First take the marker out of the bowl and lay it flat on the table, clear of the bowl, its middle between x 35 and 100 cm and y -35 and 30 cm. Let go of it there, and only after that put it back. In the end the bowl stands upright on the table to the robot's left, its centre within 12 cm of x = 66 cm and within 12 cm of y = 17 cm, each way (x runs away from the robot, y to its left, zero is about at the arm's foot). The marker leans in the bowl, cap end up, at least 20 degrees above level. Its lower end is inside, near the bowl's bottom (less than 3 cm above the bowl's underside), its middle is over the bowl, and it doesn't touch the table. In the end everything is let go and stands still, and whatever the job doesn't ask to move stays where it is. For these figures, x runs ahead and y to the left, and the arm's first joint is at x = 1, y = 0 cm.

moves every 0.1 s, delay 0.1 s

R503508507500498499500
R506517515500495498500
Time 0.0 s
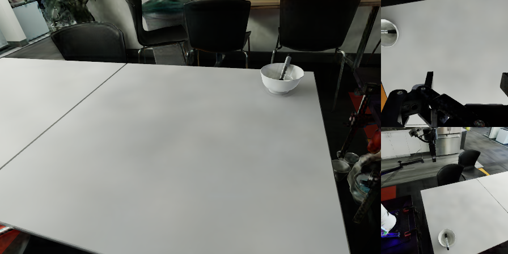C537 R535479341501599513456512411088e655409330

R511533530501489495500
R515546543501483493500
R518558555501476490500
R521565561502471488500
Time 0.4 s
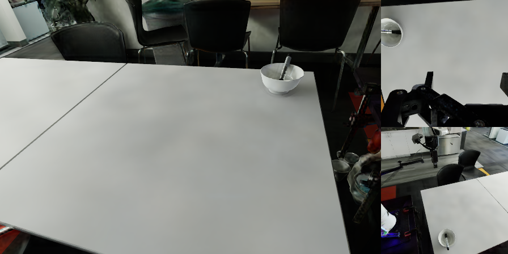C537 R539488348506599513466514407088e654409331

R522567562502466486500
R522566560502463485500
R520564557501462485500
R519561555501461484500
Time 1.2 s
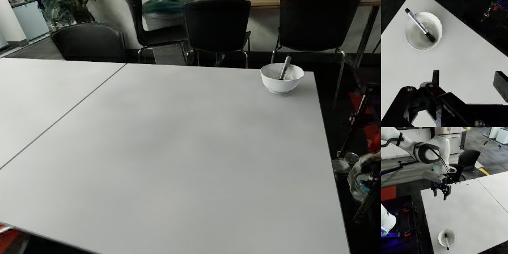C537 R553529385524593529545515412065e638409340

R519566557501462484500
R520569558501463484500
R519569557500467486500
R519570556500471488500
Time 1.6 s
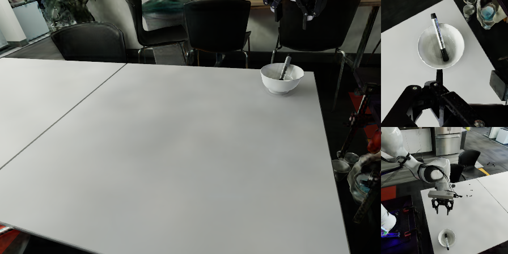C537 R559546401527588539573508432066e628411346

R516563549499479491500
R513557542499486494500
R507544532499492497500
R501534527500495500500
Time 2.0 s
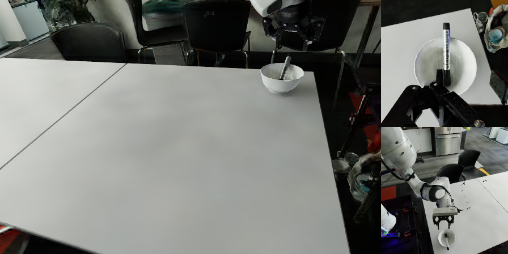C537 R568567415527585544586499449066e615417355

R496520519500497501500
R493510512
R492503508
R492499506
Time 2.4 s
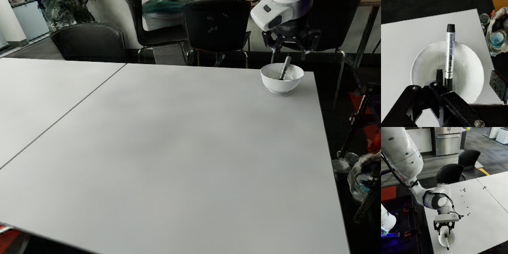C537 R568572418527586544587498450066e610420359

R493498505
R494498505
R496499504
R498500503
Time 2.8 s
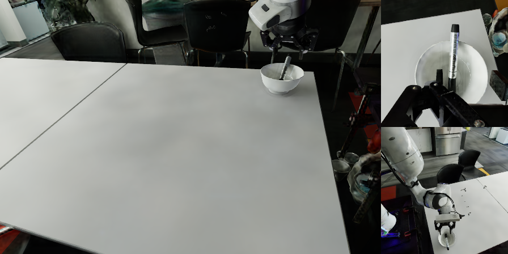C537 R567572419526586544587499451066e610421359

hold
hold
hold
hold
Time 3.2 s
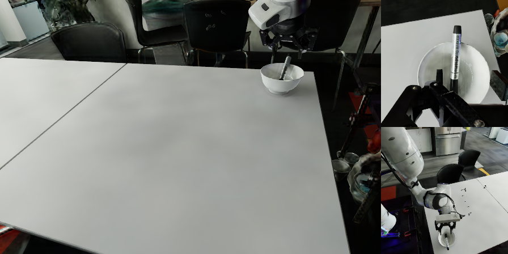C537 R567572420525586545587500451066e610421359

hold
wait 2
R498508502501500500472
R497516504501500500472
R499527509501501500475
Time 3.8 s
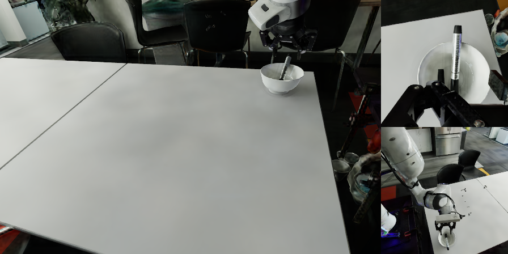C537 R566573420525586545587500451052e608422360

R501535513501501499486
R503536515
R503535515
R503529514
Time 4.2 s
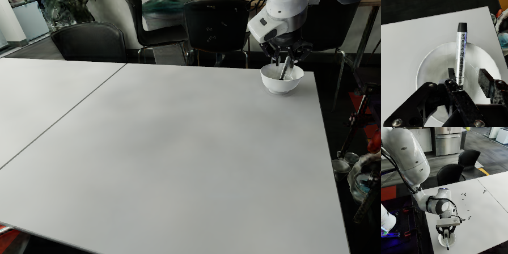C537 R567581423526585546587500451037e603426364

R502523512
R501516509
R500511507
R500506505
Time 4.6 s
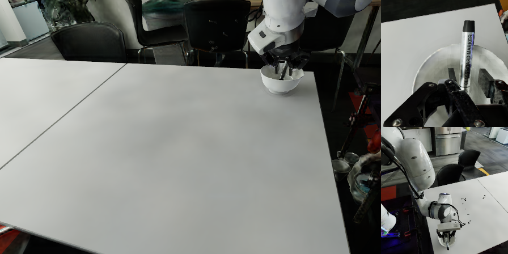C537 R569588426526585546587500450037e597432367

R499503503
hold
hold
hold
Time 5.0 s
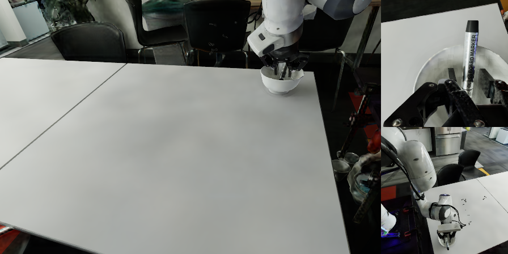C537 R568589427526585546587500451037e597433367

hold
R500499500499500500462
R500499500499500500462
R500499500499500500465
R500499499499500500476
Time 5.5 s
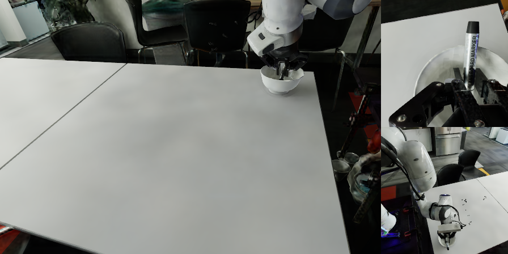C537 R569589427526585546587500450019e597433368

R500499498500500500484
R500499498500500500485
R500499498500500500485
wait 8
R502490501
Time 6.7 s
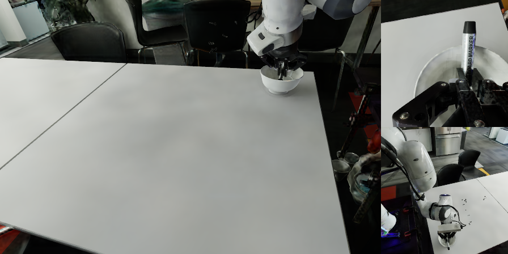C537 R568589427526585546587500450015e598432368

R503481503
R502462503498500500490
R503445503496500501490
R489435487490500504490
R476431470484500508490
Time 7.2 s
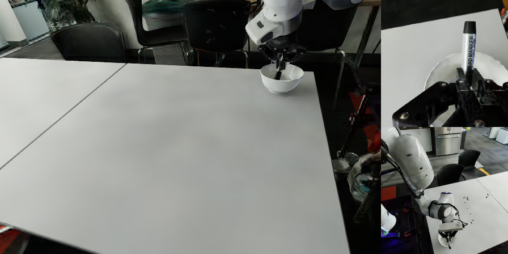C537 R566581428524587544587501450015e602428366

R461448450478500511490
R452467437475499513490
R448494431473498513490
R446514432473498513490
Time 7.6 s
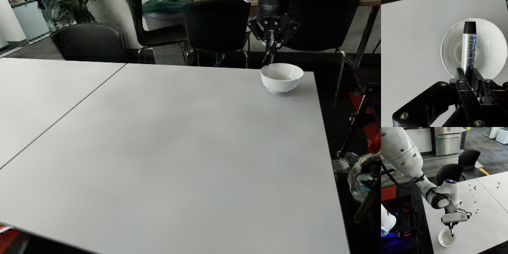C537 R552566415512596524586501449015e613419361

R448533440477499512490
R448545449481499511490
R453555461488500507490
R457561469493500504490
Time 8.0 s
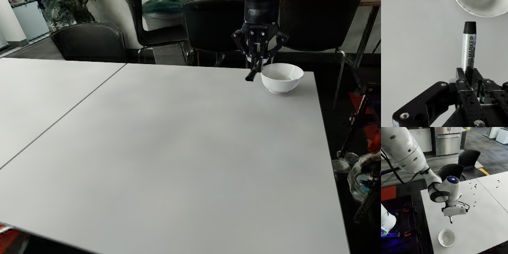C537 R538571394501600502587500451015e610421362

R465562479496501502490
R470561484
R478554492
R483548499
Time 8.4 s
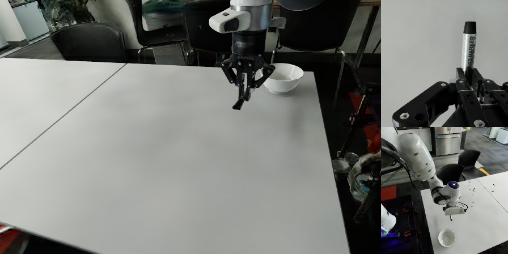C537 R530586385498600496587499451015e599431368

R488539504
R491532507
R493522507
R493515507
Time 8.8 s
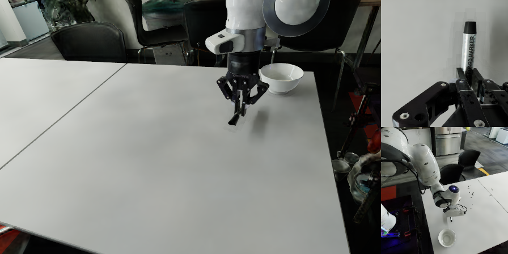C537 R528596384498600495587499451015e593438371

R494511506
R495508505
R496508505
R496508504
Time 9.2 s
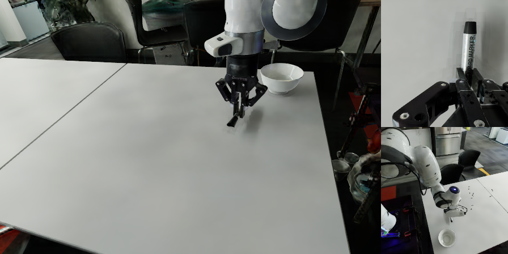C537 R527597385498600495587499450015e592439371

R497508503
R497507502
R498504501
R499501501
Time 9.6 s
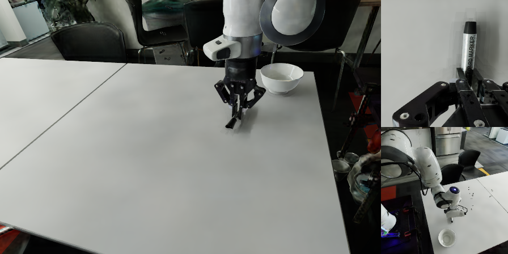C537 R526599385498600497587500450015e590441371

R500499501
R501498501
R501498500
R501498500
R501498500
R501498500
R501498500
R501498500
R501498500
R501498500
R501498500
R501498500
R501498500
R501499499
R502499499
R502499499
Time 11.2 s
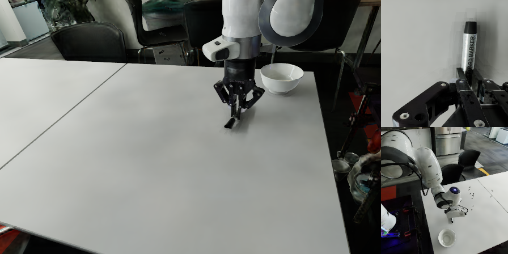C537 R526599386498600497586500450015e590441371

R502499498
R502499498500499500529
R502499498500499500529
R502499498500500500528
R501499499500500500519
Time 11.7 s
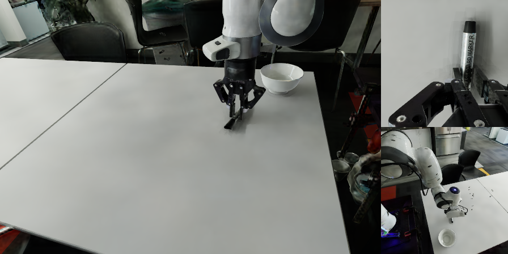C537 R526599386498600497587500450029e590441371

R501489500500500500509
R501479502
R507463513499501499500
R514449523498502497500
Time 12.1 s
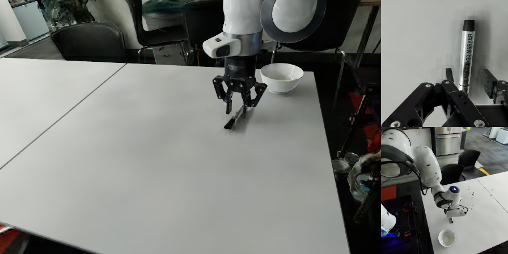C537 R526595386498600497587501450043e594437371

R525445542496506493500
R534446556494510490500
R539456565491513488500
R538465569489515487500
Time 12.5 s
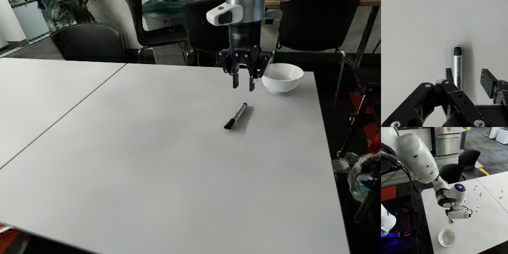C537 R536579402506600494581492442043e603430372

R533477569488515487500
R528486569488514488500
R521498561490511490500
R515509554491509493500
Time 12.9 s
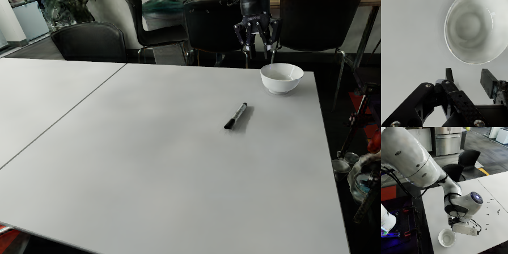C537 R550570424518597485569476432043e610429378

R506519540492505496500
R501524529494503498500
R495521517495501500500
R491515508496500500500
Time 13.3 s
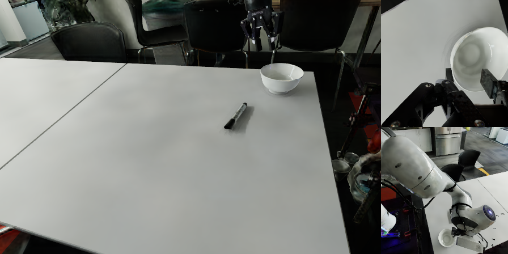C537 R555573435521596481564471429043e609434383

R490510503496499500500
R490506502497499500500
R490505502497499501500
R490506501497499501500
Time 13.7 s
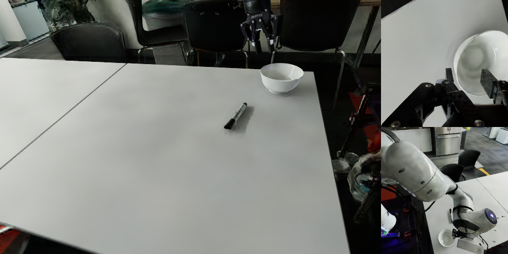C537 R555574435521596480565471430043e608436385

R491506500
R494506500
R497504501
R499502501
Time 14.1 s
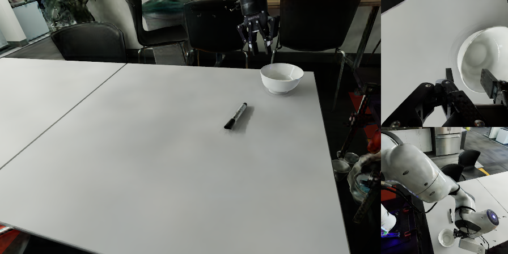C537 R552576435521595478565470431043e607437386

hold
R501498500
R501497500
R501498499
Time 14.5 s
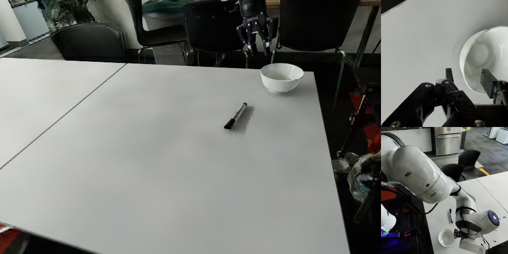C537 R552576436521595478565469431043e607438386

R501498499
R502498499
R502498499
R502498499
R501498499
R501498499
R501498499
R501498499
R502499499
R502499498
R502500498
R502500498
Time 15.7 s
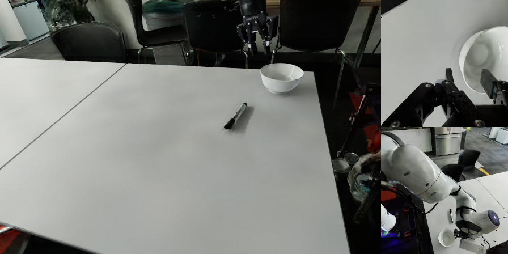C537 R552576436521595478565469431043e607438386

hold
hold
hold
hold
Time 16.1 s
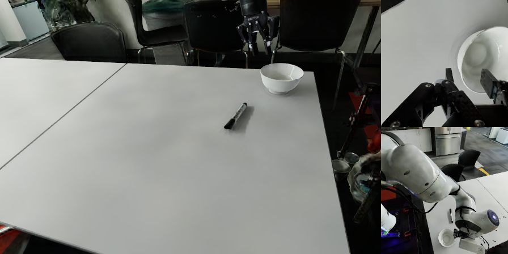C537 R553576435521595477565469431043e607438386

hold
R501510499
R503519497
R504528495
R504535495
R503536496
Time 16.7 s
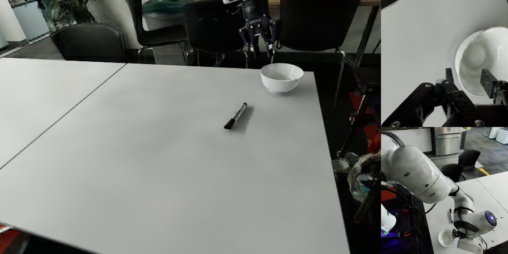C537 R554579433521595477565469431043e607438386

R502534497
R500528500
R499522502
R497515503
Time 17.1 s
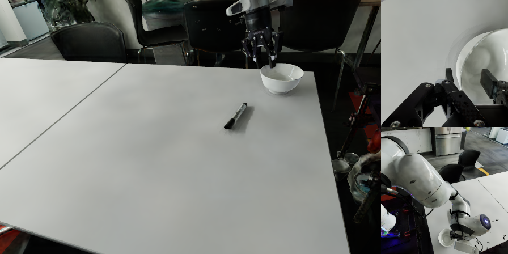C537 R556586431521595476565468431043e606440388

R496511504
R496509505
R496508505
R496508504
R496508504
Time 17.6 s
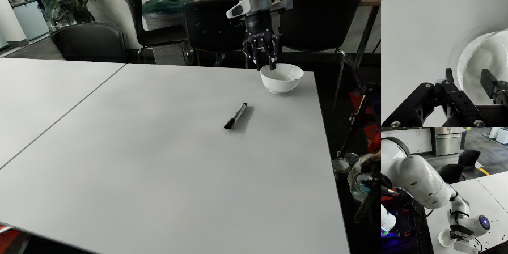C537 R556587431521595476565469431043e605441388

R497508504501500500460
R497506503501500499460
R498504504501500499460
R497502504501500499470
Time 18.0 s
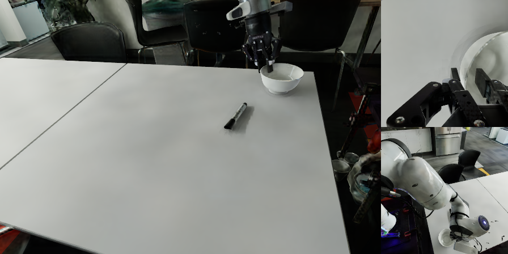C537 R556589431520595477565469431024e605442389

R498500503501500499481
R499499502501501500491
R500500501500500500495
hold
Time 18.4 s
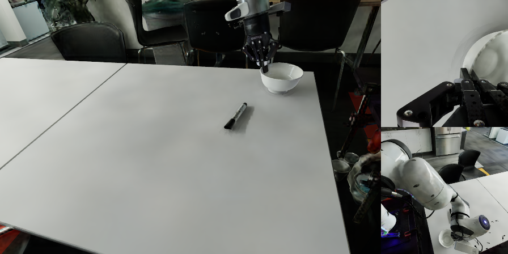C537 R555589432521595478565470430004e604442389

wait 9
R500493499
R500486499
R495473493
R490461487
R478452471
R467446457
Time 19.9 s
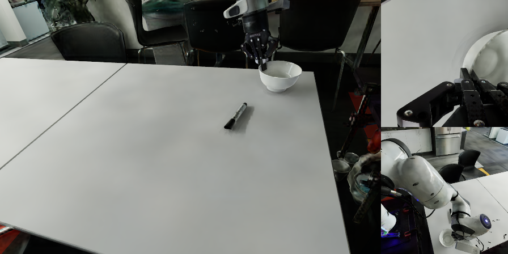C537 R553586432520595478566470431004e604441388

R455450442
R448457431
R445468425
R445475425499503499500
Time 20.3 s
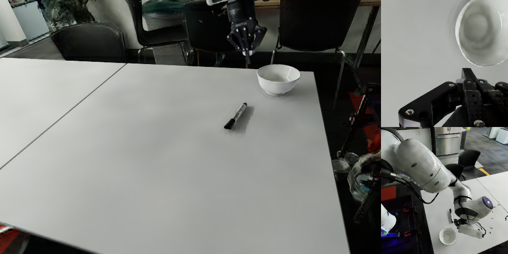C537 R539575419520596479567471432000e603436381

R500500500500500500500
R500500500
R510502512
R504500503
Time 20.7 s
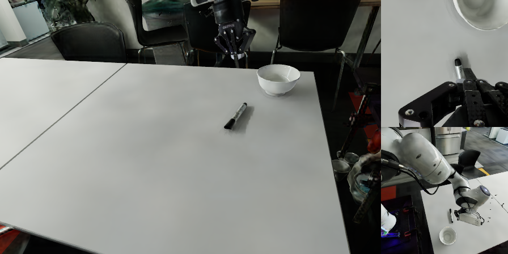C537 R532573412521596480567471431000e600436377

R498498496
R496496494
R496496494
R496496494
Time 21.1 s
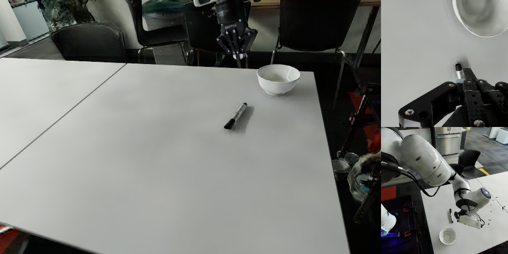C537 R532574412521596480566471431000e601436378

R497497495
R499497496
R500497498
R501497499
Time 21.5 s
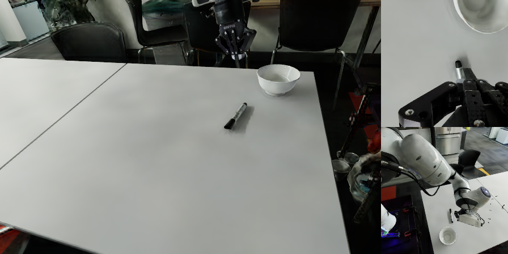C537 R531573411521596480567471432000e600436378

R501497500
R501497500
R507497507500500500540
R514497515500500500540
R527500530499500500540
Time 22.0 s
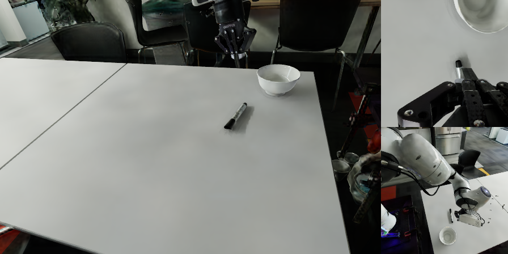C537 R531573411520596480567471432007e601436378

R539504542499501500531
R544508546498501499521
R544511544498501499511
R535513533
